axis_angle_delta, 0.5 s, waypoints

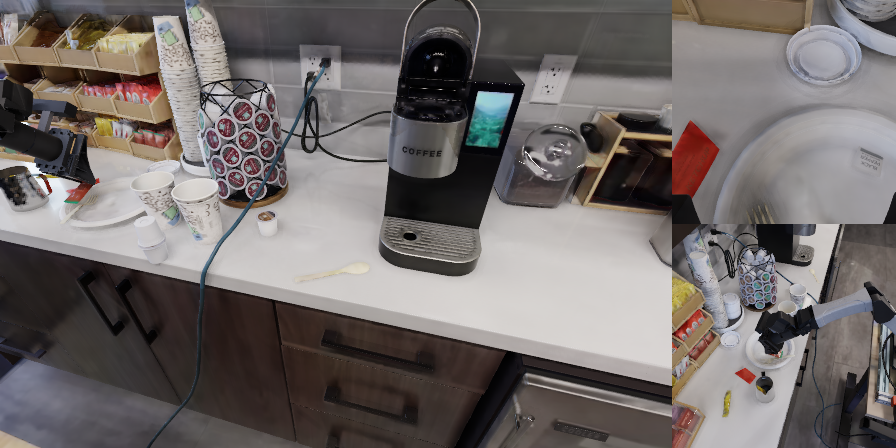R 555 215 73, 71 5 -70, 7 -100 -1, 34. Camera 70 -580 453, 77 24 -59, 30 -95 0

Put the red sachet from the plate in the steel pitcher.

position: -0.9 5.1 7.9; rotation: 0.18 -0.79 0.58 25.1; gripper: 2.8
